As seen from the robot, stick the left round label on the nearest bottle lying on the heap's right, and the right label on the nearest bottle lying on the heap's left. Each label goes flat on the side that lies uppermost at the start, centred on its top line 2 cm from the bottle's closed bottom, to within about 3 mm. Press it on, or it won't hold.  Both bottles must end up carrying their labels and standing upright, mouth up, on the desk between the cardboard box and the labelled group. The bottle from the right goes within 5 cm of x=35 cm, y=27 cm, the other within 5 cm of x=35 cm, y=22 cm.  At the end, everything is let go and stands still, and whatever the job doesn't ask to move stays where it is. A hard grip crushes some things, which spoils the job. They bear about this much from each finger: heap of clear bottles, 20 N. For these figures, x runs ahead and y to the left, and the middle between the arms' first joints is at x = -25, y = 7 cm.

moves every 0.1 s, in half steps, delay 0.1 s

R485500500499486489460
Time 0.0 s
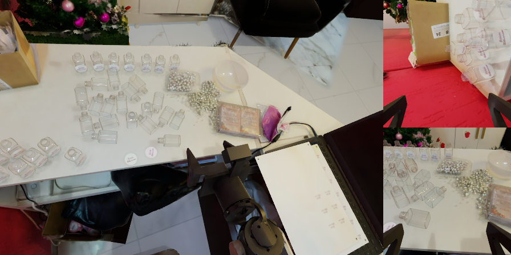C563 R539615286474539588596500528089e577601133 L422612255476538590511593464089e489600112

R466500497497470481460
R459496499498460475472
R467492502501462473493
R454494500500448463500
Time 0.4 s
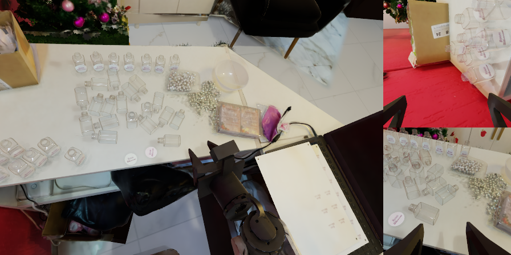C563 R534615286464544582589488545046e588601139 L422612255476538590511593464089e489600112

R439496496498432452500
R424494497497414441500e672458696
R416494498498400429500e680438752
R408496496497386418500e672414804
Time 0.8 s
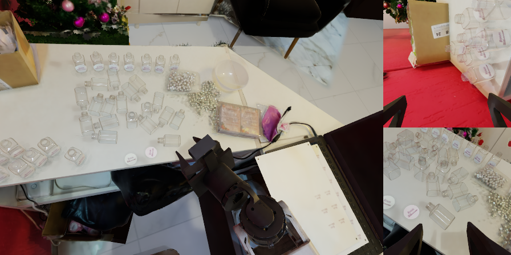C563 R525614285451552570569474567047e605599154 L422612255476538590511593464089e489600112

R406498496496374406500e653392846
R408502496496362396500e619374881
R412504497498352384500e576360903
R412510497499338371500e530352920
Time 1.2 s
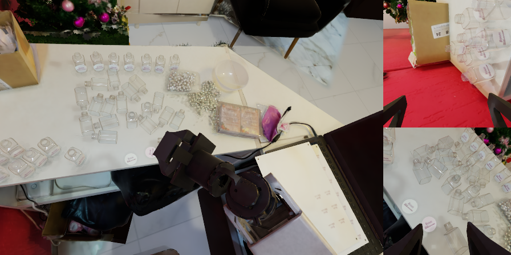C563 R511612284440560553539465585047e616596176 L422612255476538590511593464089e489600112

R424520497500340368500e501354904
R440528501501340364500e476356889
R448536503502336358500e446358879
R461542508505336355500e427362863
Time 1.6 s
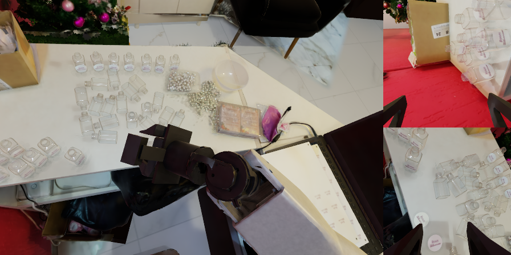C563 R500611282436567538513461591047e618592195 L422612255476538590511593464089e489600112

R471566509506320342500e392360862
R482588512508302328500e360358860
R500606516510304327500e353360840
R518620519512304327500e344364819
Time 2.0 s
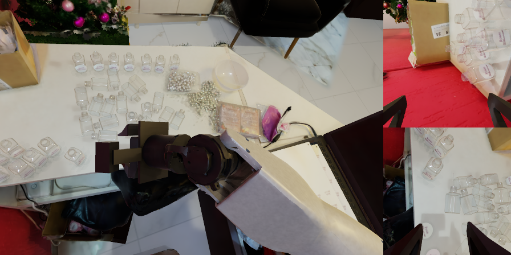C563 R491612279438576522483460590047e616587213 L422612255476538590511593464089e489600112

R531626523515316334500e349372791
R545630526515330343500e356380764
R554628531516344351500e363388737
R563622537518360362500e372396710
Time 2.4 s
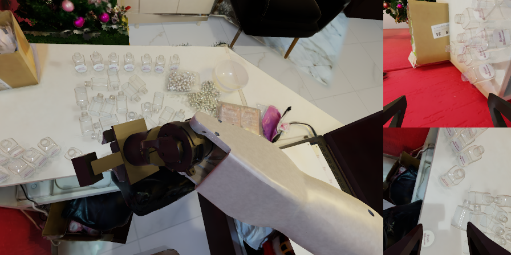C563 R486617277446583510458463583047e613582225 L422612255476538590511593464089e489600112

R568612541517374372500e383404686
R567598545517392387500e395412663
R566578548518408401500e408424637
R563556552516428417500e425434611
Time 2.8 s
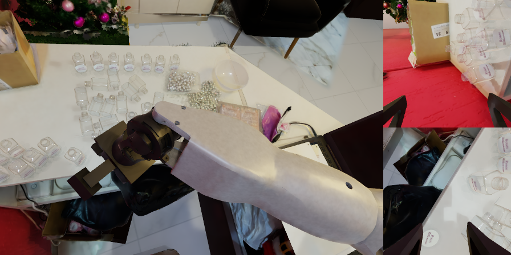C563 R487626275467594498427476564047e607576238 L422612255476538590511593464089e489600112

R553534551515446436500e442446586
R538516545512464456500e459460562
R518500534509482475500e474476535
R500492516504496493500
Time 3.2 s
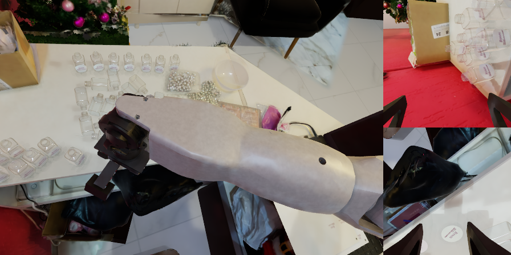C563 R495633280498600499409498541047e600570249 L422612255476538590511593464089e489600112

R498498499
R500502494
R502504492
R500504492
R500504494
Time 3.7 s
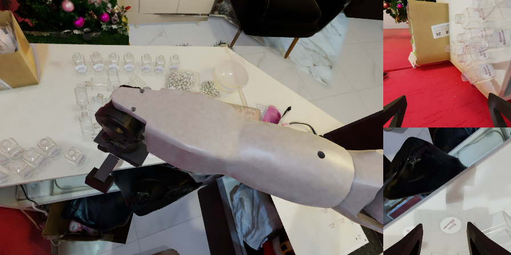C563 R495632283499600501409499541047e598569251 L422612255476538590511593464089e489600112

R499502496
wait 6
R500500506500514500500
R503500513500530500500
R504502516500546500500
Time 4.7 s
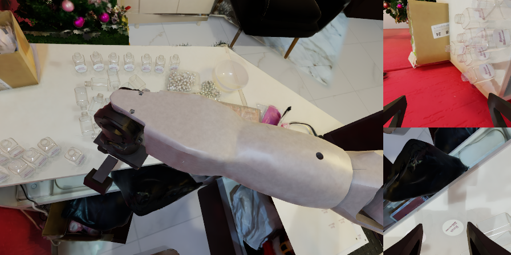C563 R495632282500600501411500546047e598569250 L422612255476538590511593464089e489600112

R505500522500554500500
R505502522500556500500e497498503
R503506521499554502500e497498505
R502506523499554502500
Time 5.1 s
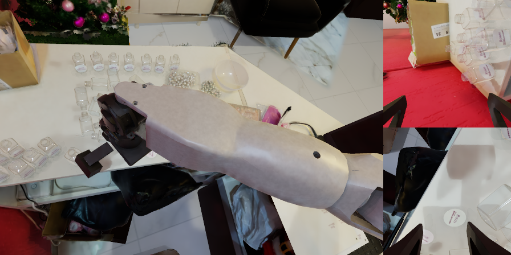C563 R496633285500600500434500575047e597571249 L422612255476538590511593464089e489600112

R504508526500554500500
R500510516500546500500
R499518502500534500500
R499518496500518500500
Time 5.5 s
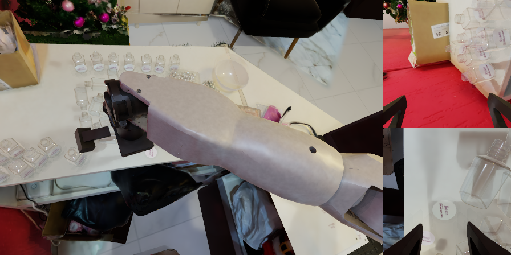C563 R496633290500600501464499593047e596573248 L422612255476538590511593464089e489600112

R501516496
R499512502
R501508504
R501504504e496512491
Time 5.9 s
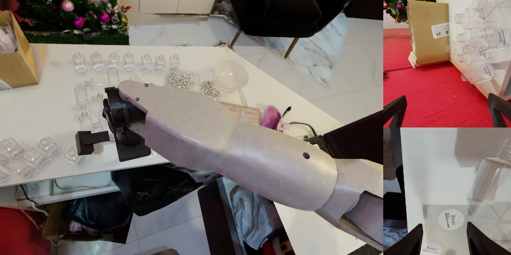C563 R496637288500600500469500595047e596575247 L422612255476538590511593464089e489600112

R499502502e498510491
hold
hold
hold
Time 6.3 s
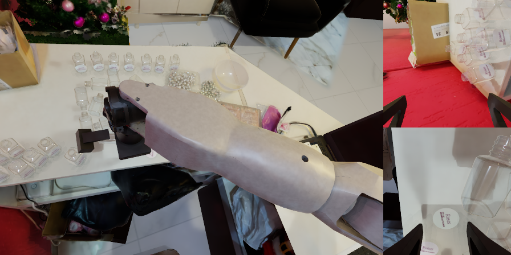C563 R496637289500600502469499595047e595576245 L422612255476538590511593464089e489600112

hold
R500504500
R498510499
R497514497
R495514495
R497510497
R498510499
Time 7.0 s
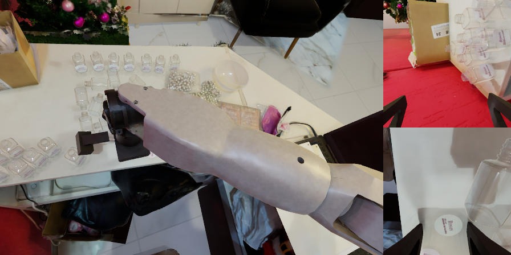C563 R496639288500600501469499595047e595577245 L422612255476538590511593464089e489600112

R499508502e495514486
R499512502e494518484
R500500500
R500500500
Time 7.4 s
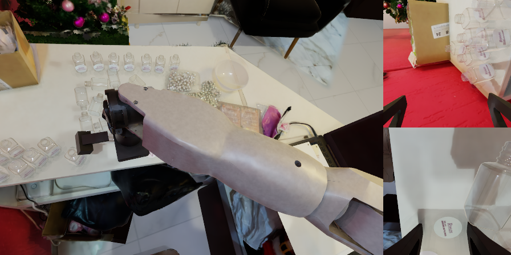C563 R495639288500600500470500595048e594579243 L422612255476538590511593464089e489600112

hold
hold
R500502500500500500477
R500502500500500500477
R499502502502500501487
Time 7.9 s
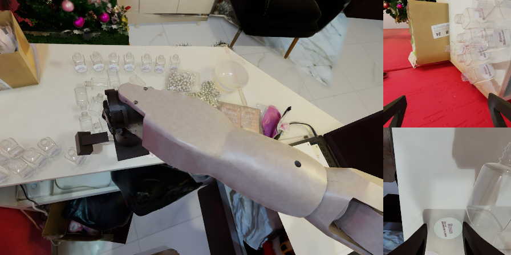C563 R495639288500600499470500595033e594579243 L422612255476538590511593464089e489600112

R501500502
R505480503502498501500
R510458503500494500500
R521424508500484500506
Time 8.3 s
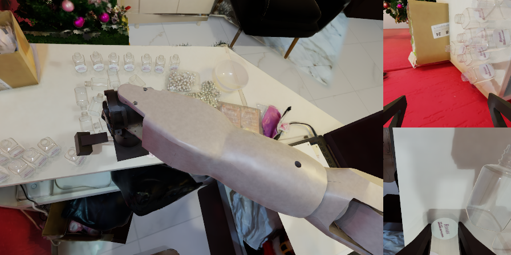C563 R495638287500600500468500595028e595578244 L422612255476538590511593464089e489600112

R534398521502478501500
R566404538506474502500
R593422547504472501500
R612458544502474499500
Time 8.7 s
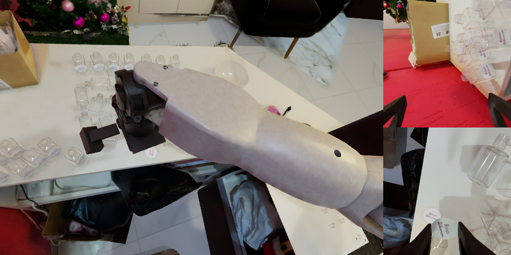C563 R502622290498600501452499588028e603570247 L422612255476538590511593464089e489600112

R618484539501476496500
R591506524501482498500e569452489
R565518511500488500500e552462491
R536518505
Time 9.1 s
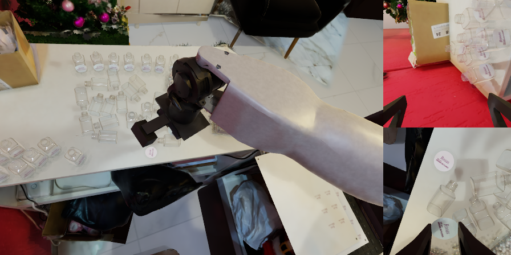C563 R522621295500600500439500579028e617562245 L422612255476538590511593464089e489600112

R511512505
R499512502
R499512498
R499512498e500492506
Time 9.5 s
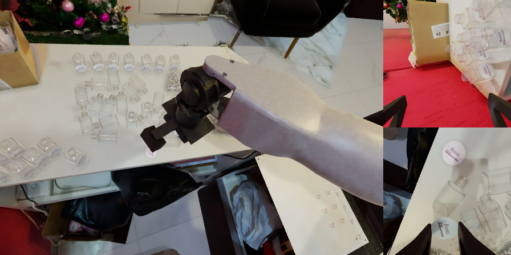C563 R524624295500600501438499578028e620560244 L422612255476538590511593464089e489600112

R500508500e502488509
R501500502
R501488513
R501488513
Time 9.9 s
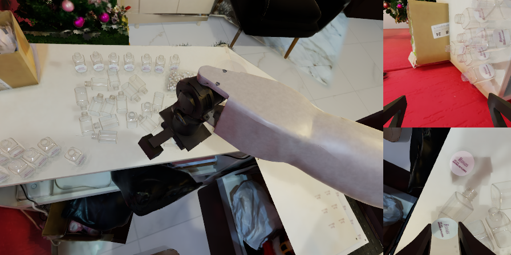C563 R524627293500600499436501577028e619560245 L422612255476538590511593464089e489600112

R502492509
R502494507
R500494506
R501496504
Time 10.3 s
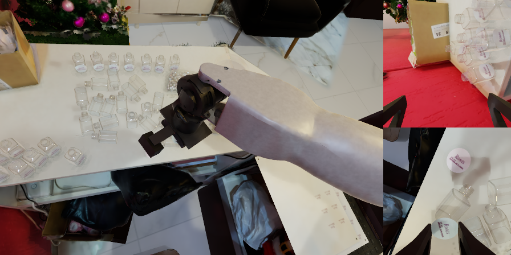C563 R524626294500600500437500578028e619559245 L422612255476538590511593464089e489600112

hold
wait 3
R498506499
R496510501
R494514500
